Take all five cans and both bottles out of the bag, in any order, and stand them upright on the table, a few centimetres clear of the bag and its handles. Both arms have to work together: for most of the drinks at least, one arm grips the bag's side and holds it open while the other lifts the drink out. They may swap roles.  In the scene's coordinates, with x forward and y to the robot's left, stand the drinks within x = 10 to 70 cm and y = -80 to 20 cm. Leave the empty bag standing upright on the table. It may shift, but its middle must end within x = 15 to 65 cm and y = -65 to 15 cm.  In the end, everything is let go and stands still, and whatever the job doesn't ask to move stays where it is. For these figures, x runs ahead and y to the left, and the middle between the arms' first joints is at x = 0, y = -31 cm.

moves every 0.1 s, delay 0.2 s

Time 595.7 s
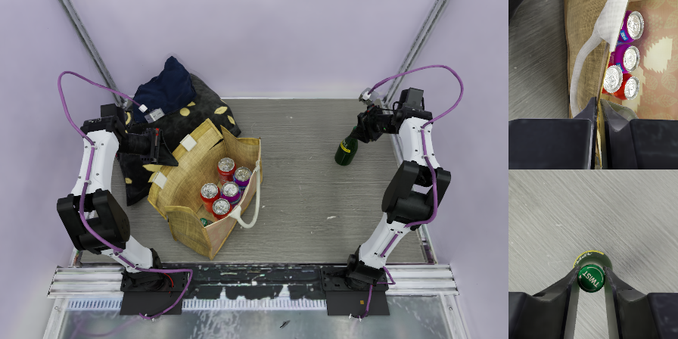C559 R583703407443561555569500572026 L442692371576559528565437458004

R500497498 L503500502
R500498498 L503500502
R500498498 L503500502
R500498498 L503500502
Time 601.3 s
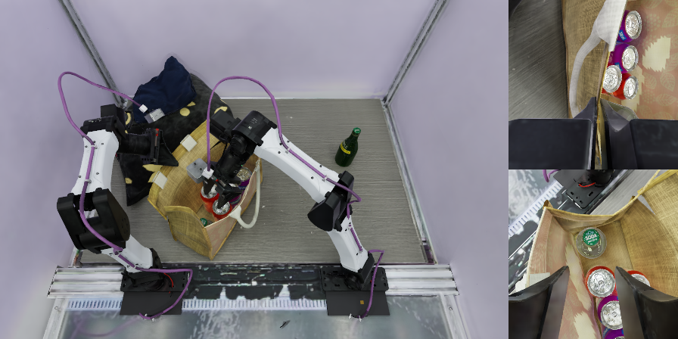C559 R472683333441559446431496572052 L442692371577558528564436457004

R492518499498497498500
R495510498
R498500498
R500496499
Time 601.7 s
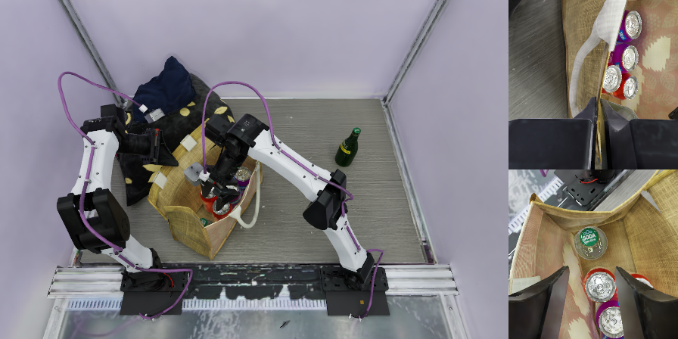C559 R470689333444560443429499570052 L442692371577558528564436457004

R500496499
R501497500
R501497500
R501497500
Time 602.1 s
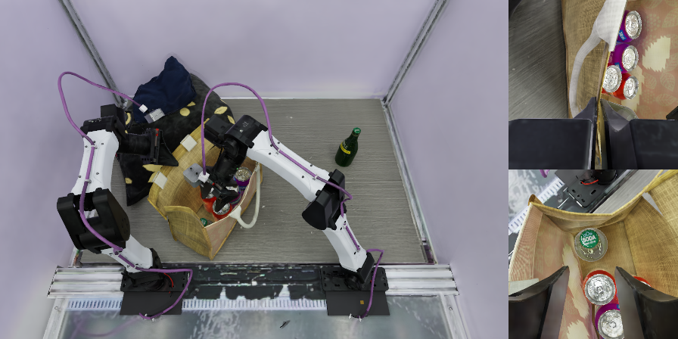C559 R470689332444559442428499569052 L442692371577558528564436457004

R501497500
R501497500
R501497500
R501497500
R501497500
R501498500
R501498500
R501498500
R501498500
R501498500
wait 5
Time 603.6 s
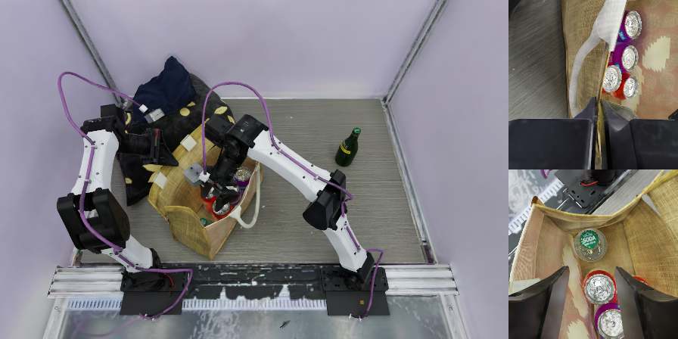C559 R470688332443559443428498569052 L442692371577558528564436457004

hold
R498505497500499500500
R496509494500498499500
R492518488499496498500
R487524483499494498500
R484532480499494498500
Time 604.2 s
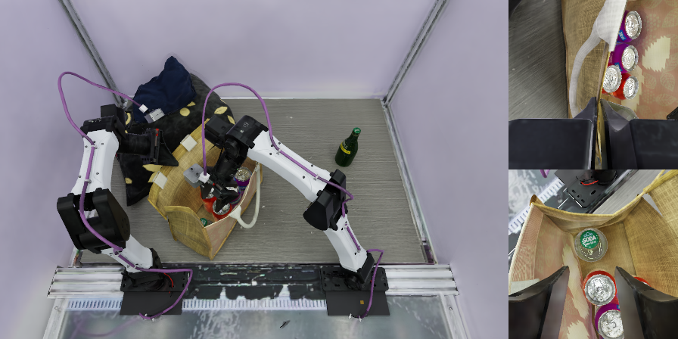C559 R469689332444559442428499569052 L442692371577558528564436457004

R483536480499496498500
R484535485
R485527489
R487514495503501503500
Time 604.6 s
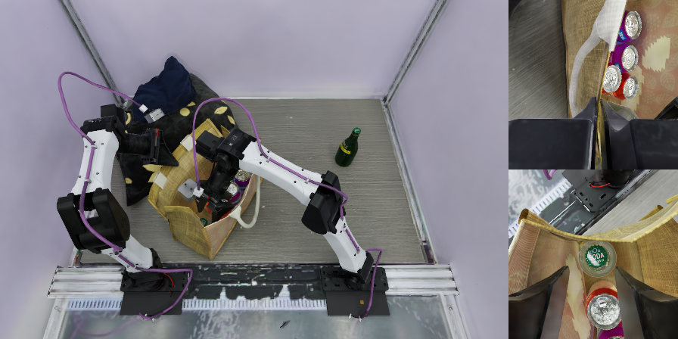C559 R466699325450560438424503565052 L442692371577558528564436457004

R489508497503502503500
R492503499502502502500
R495503500
R497503500
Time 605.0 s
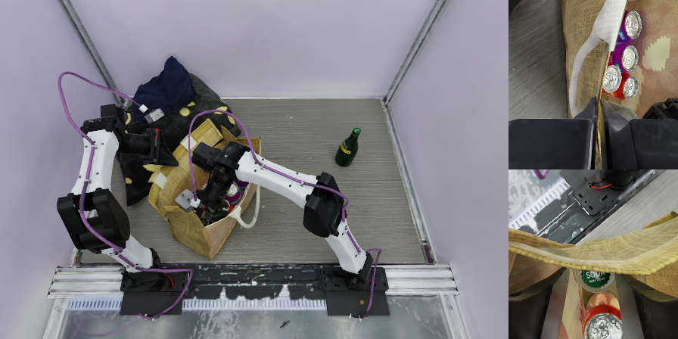C559 R464704323449559438423501564052 L442692371577558528564436457004

R499504500
R500504499
R501504499
R501504499
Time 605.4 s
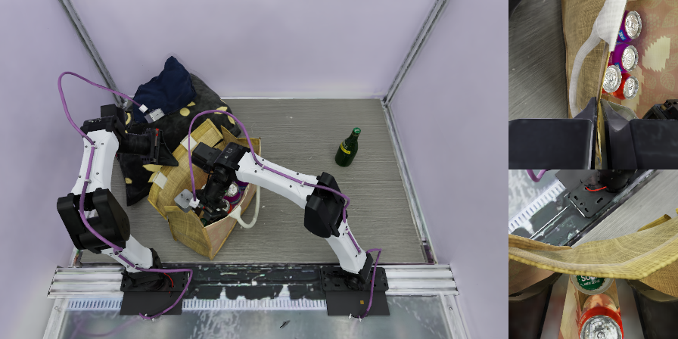C559 R462704323447559438424500565052 L442692371577558528564436457004

R501502499
hold
hold
R500501502
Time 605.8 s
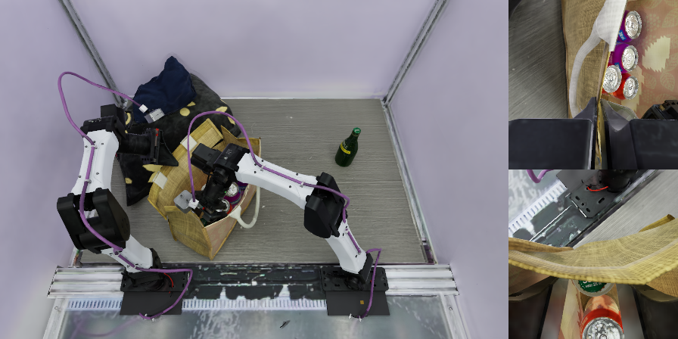C559 R463705322448559438424501565052 L442692371577558528564436457004

hold
hold
hold
hold
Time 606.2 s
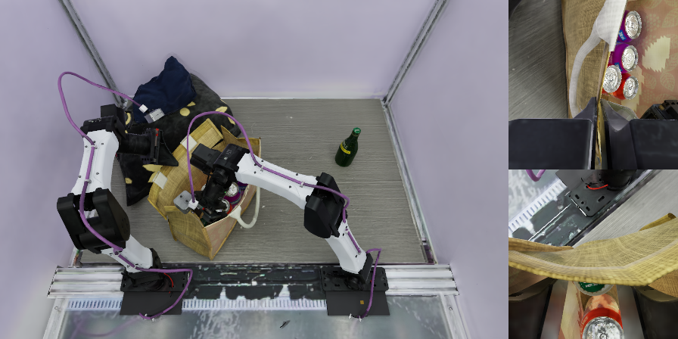C559 R463705322448560439424501565052 L442692371577558528564436457004

R500499500500500500460
R500499500500499500460
R500499500500499500460
R500499500500499500471
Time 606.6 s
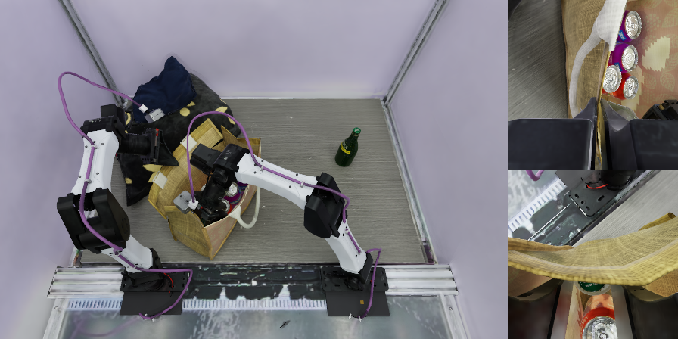C559 R463705323448560439424501565035 L442692371577558528564436457004

R500499500500500500471
R500499500500500500471
R500494500
R500488499
R500477500
